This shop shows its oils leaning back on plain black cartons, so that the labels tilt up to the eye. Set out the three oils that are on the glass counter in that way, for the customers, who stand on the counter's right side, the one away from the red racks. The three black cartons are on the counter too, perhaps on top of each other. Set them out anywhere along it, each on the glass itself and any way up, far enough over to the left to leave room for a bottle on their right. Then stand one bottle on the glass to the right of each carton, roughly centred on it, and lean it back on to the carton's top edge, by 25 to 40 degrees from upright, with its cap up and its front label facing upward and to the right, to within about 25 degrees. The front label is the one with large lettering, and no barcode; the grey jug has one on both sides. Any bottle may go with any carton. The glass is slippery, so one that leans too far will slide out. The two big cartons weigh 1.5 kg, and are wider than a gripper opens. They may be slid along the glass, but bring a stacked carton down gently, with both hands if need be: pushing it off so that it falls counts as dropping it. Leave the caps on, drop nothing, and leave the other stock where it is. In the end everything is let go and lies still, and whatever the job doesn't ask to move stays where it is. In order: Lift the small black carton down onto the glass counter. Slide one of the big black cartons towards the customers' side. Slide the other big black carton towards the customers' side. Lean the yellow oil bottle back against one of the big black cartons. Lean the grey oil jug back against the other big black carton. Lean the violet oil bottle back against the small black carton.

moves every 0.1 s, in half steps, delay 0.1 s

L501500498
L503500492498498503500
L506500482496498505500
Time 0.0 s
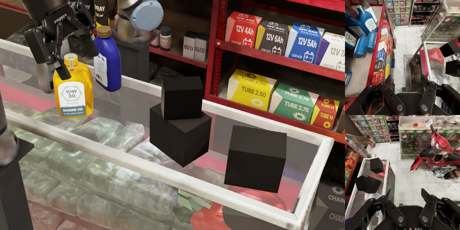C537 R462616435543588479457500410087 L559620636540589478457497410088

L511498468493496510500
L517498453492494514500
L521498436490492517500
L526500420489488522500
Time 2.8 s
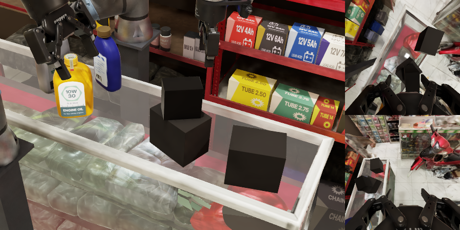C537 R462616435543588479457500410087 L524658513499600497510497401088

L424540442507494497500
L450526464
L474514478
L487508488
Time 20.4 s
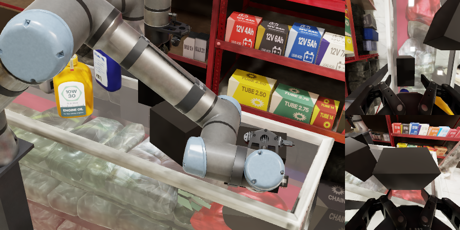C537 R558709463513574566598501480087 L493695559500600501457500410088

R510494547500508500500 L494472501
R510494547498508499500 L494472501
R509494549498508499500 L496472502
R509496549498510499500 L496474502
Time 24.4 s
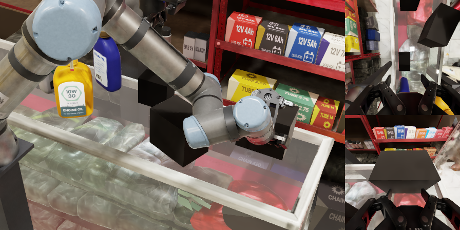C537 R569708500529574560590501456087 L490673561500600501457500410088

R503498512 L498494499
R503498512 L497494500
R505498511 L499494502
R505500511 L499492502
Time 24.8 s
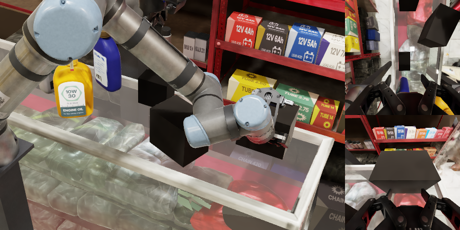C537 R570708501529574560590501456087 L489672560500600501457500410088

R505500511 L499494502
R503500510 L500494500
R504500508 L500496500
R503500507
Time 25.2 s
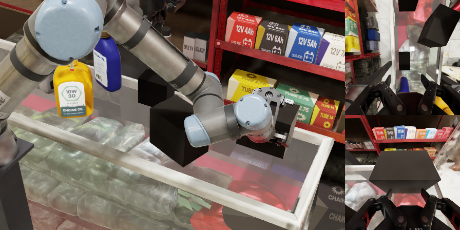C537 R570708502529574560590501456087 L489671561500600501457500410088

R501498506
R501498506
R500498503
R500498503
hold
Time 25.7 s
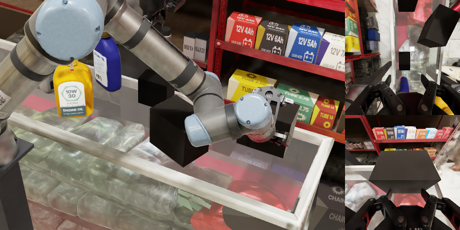C537 R570708503529574560590501456087 L489671561500600501457500410088

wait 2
R489500485500504500500
R458502442500508500500
R410504385500518500500
R352506326500526500500
R368504348498522499500
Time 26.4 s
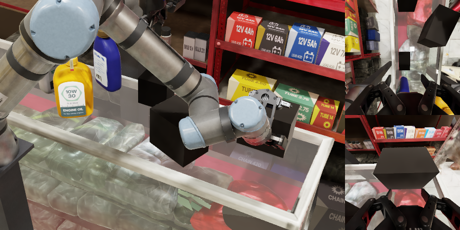C537 R566709497531574560589501454087 L489671561500600500457500410088

R328506328498528499500
R296508325498530499500
R331506362500524500500
R311508365499526502500
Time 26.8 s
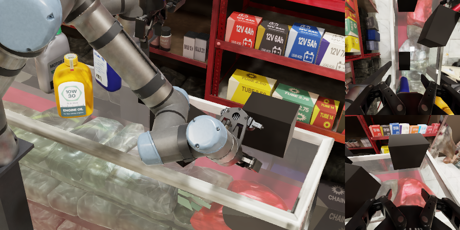C537 R546709477537574555583500444087 L489671561500600500457500410088

R316506386499524502500
R341506409499522502500
R383504437500516500500
R427504462500510500500
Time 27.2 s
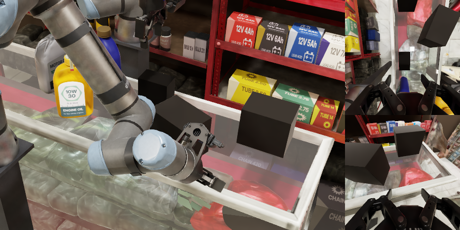C537 R525710463542575551577500436087 L489671561500600500457500410088

R459502478
R478500489
R489500495
R494500495
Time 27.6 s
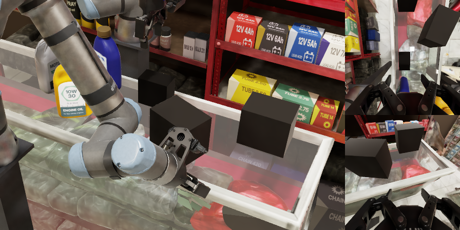C537 R519710459544575550575500434087 L489671561500600500457500410088

R497500498
hold
hold
hold
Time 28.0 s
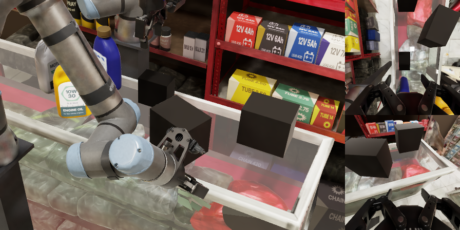C537 R518710459544575550575500434087 L489671561500600500457500410088

R494500518
R477502562499504502500
R449502618496508502500
R418498668497512500500
R389490691500514500500
R377484683502516497500
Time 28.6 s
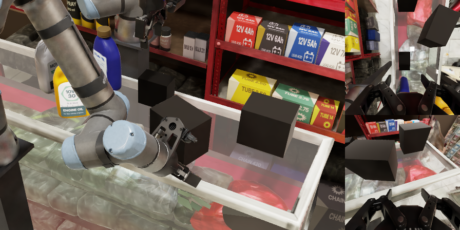C537 R512710474545576547572500431087 L489671561500600500457500410088

R389482647504514498500
R419484597504510498500
R449488557504506498500
R473494530
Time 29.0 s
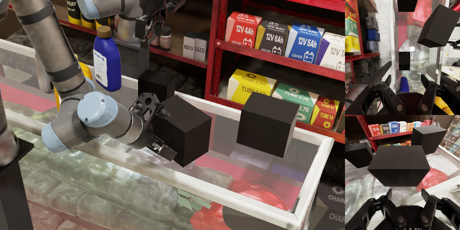C537 R500709489548575546569500428087 L489671561500600500457500410088

R488498513
R495500506
R499500504
hold
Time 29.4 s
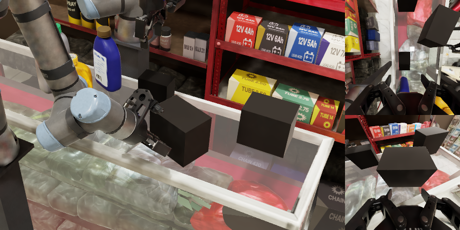C537 R498708492549574546568500427087 L489671561500600500457500410088

hold
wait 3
R508502506
R515500513
R523500519
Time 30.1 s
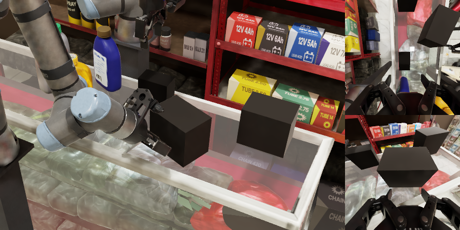C537 R498708492549574546568500427087 L489671561500600500457500410088

R528500526
R532500528500498500500
R533500529500496500500
R533500529500492500500
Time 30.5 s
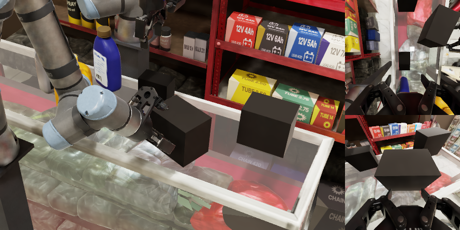C537 R501708495549574546568500427087 L489671561500600500457500410088

R532500531500490500500
R532500531500488500500
R533498534500486500500
R533498534500484500500
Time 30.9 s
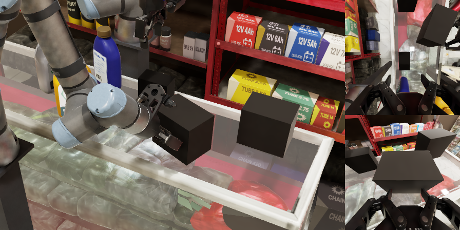C537 R505708498547574548571500430087 L489671561500600500457500410088

R533498534500484500500
R533498534500484500500
R533498534500484500500
R531498535500484500500
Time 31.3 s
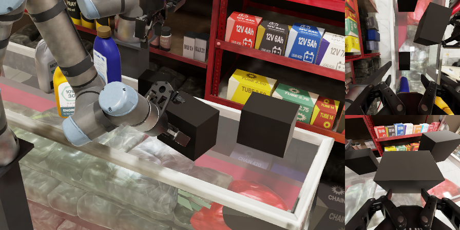C537 R509708502544574551575500434087 L489671561500600500457500410088

R530500534500484500500
R530500534500482500500
R529500536500482500500
R529498536500482500500
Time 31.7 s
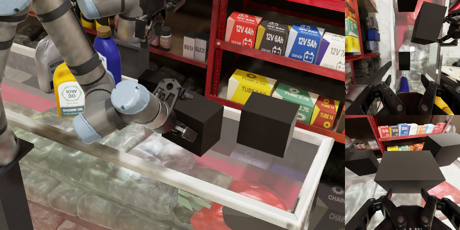C537 R513708507540574554580500440087 L489671561500600500457500410088

R529498536500484500500
R527498537500484500500
R527498537500484500500
R527498537501484498500
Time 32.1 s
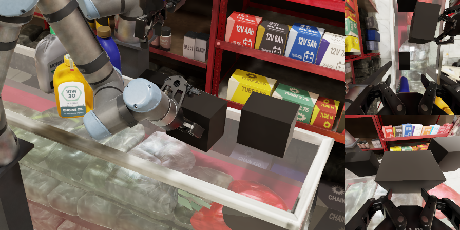C537 R516708510537574556584500445087 L489671561500600500457500410088

R527498537501484498500
R520500530501486498500
R519500529500488500500
R517500527500490500500
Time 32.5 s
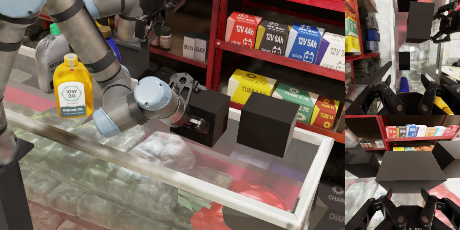C537 R519708514533574558587500450087 L489671561500600500457500410088

R515500523500492500500
R514498525500492500500
R512498524500494500500
R512498524
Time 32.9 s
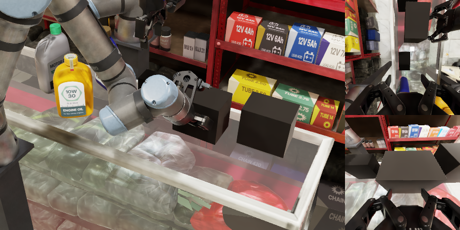C537 R521708517531574559589500454087 L489671561500600500457500410088

R512498521
R510498520500496500500
R510500517
R508500516
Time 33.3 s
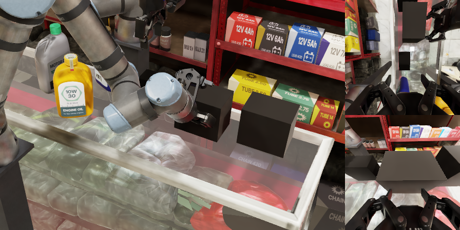C537 R522708520530574560589500455087 L489671561500600500457500410088

R507500515
R507500515
R506500512
R505498511
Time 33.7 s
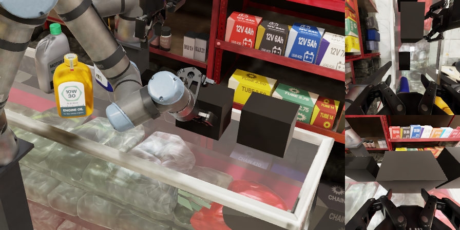C537 R523708521530574560590500456087 L489671561500600500457500410088

R506498509
R506498509
R506498509
R506498509
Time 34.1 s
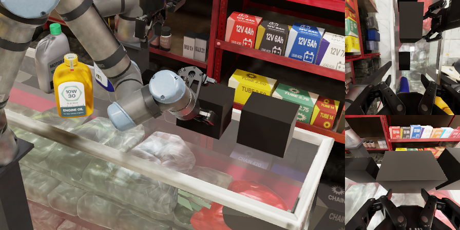C537 R524708522529575560590500456087 L489671561500600500457500410088

R504500508
R504500508
R504500508
R504498508
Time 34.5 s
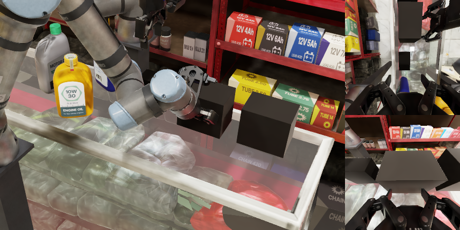C537 R524708523529575560590500456087 L489671561500600500457500410088

R504498508
R506498509
R504498508
R504498508
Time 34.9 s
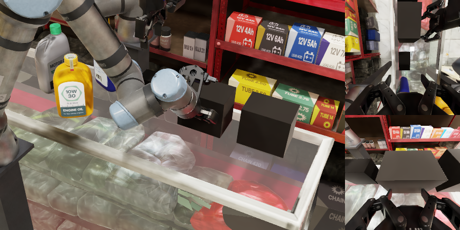C537 R525708524529575560590500456087 L489671561500600500457500410088

R503498507
R502498504
hold
hold
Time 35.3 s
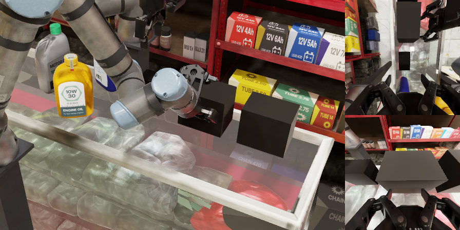C537 R525708525529575560590500456087 L489671561500600500457500410088

hold
R500496493
R501488471
R500474438497498500500
R497456399
R488438360493498503500
R475420326493498503500
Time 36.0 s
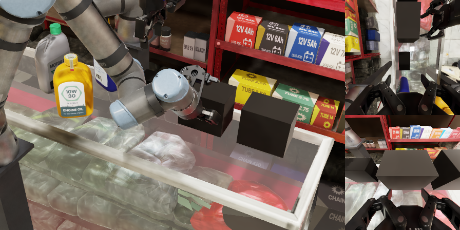C537 R525706519529575560590500456087 L489671561500600500457500410088

R459404302495500504500
R438390287
R415378280
R427404331
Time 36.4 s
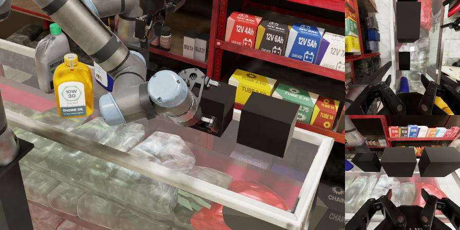C537 R521695497528577558590500457087 L489671561500600500457500410088

R412400339
R398398347503500500500
R383390351504500498500
R375388360507500497500
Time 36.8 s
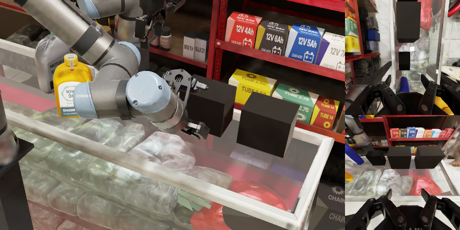C537 R511683476527577558590500457087 L489671561500600500457500410088

R377396381507502497500
R391410406507502497500
R415432433505502496500
R443456459
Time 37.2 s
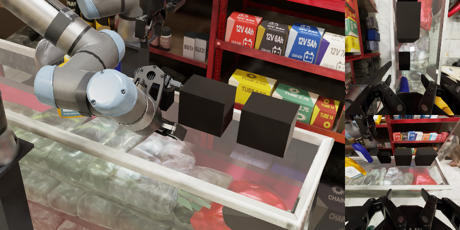C537 R497671461528575560590501457087 L489671561500600500457500410088

R466474475
R482486487
R490494493
R494496495
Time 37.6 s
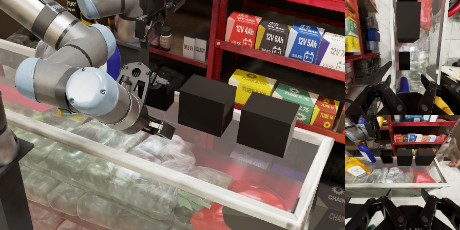C537 R492666457529574561590500456087 L489671561500600500457500410088

R497498498
R497498498
hold
hold
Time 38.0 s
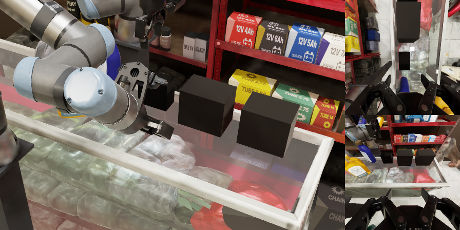C537 R492666457530574561590500456087 L489671561500600500457500410088

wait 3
L497500498
L487498491500496500500
L471496482500490500500
L455492470500484500500
L436488459500476500500
L416486449500470500500
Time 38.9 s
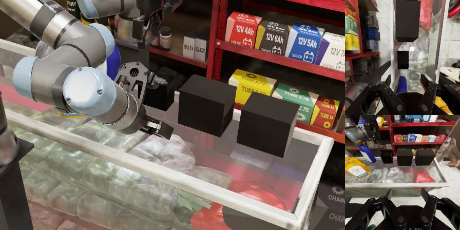C537 R492666457530574561590500456087 L486671558500600501461500408088

L399486442500464500500
L381484439500460500500
L367484438500456500500
L354484439500454500500
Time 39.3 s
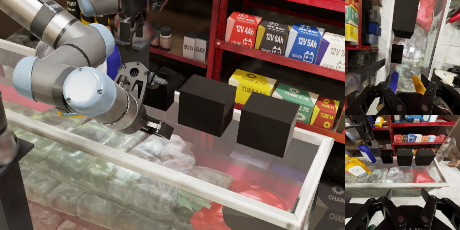C537 R492666457530574561590500456087 L475669552500600501473501404088

L346486443500452500500
L343488448500454500500
L344488456500454500500
L348490464500458500500
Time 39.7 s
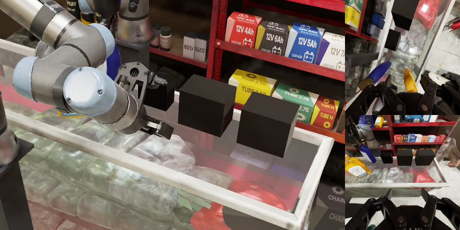C537 R492666457530574561590500456087 L457667545500600501492501400088

L360492472500462500500
L374492480500466500500
L396494486500472500500
L423496491500480500500
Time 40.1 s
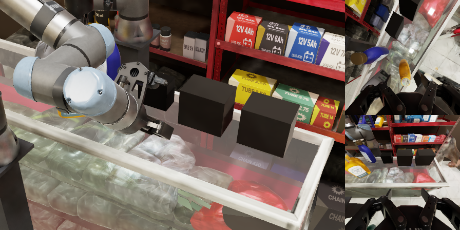C537 R492666457530574561590500456087 L440666542500600501509501400088

L450498494500486500500
L471498496500492500500
L484498498
L491498499
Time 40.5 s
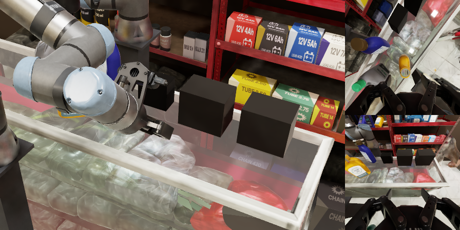C537 R492666457530574561590500456087 L433666541500600501516501401088

L496500499
hold
hold
hold
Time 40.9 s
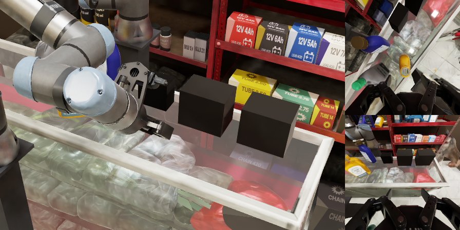C537 R492666457530574561590500456087 L432666541500600501516501401088

hold
L501522498
L500564500498496499500
L500584503
L501576506
L501554506
L501532506
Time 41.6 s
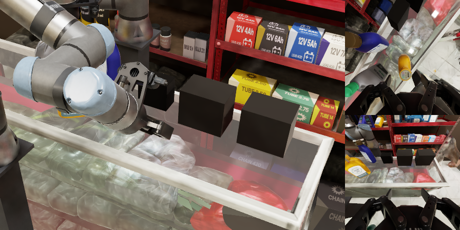C537 R492666457530574561590500456087 L432674541500600500518500402088

L500518503
L500510503
L502504501
hold
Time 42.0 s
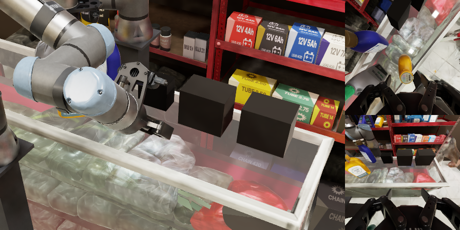C537 R492666457530574561590500456087 L432677541500600500518500402088

hold
hold
hold
L500500500500492500460
L500502500500486500460
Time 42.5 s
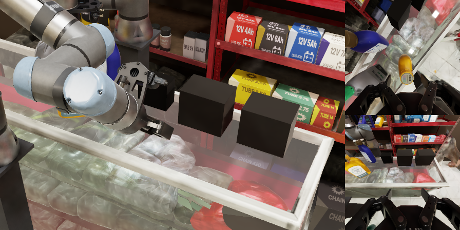C537 R492666457530574561590500456087 L432677541500600500518500402088

L500502500500486500460
L501502498500488500490
L501502498500494500460
L501502498500496500460
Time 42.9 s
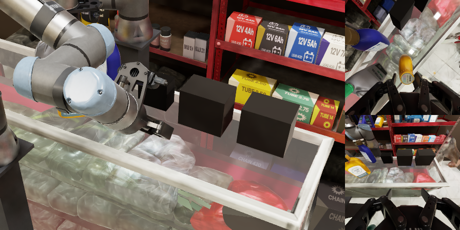C537 R492666457530574561590500456087 L432677541500600500523500403054

L501500498500498500460
L498500499500498500460
L498500499500500500460
L498500499500500500462
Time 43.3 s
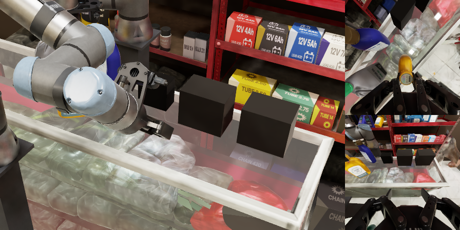C537 R492666457530574561590500456087 L432677541500600500524500403038

L498492499500500500462
L500484500500500500462
L500478500
L500470500
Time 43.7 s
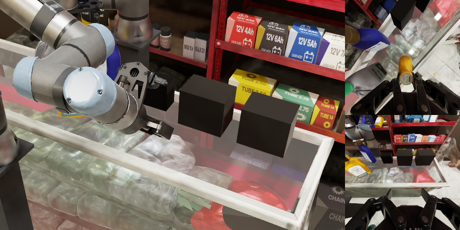C537 R492666457530574561590500456087 L432677541500600501525501403038

L500474500
L500480500
L498486499
L498490499
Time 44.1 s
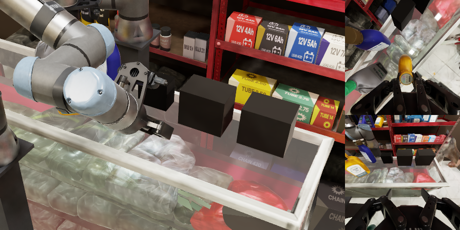C537 R492666457530574561590500456087 L432675541500600501525501403038

L498492499
L500496500
hold
hold
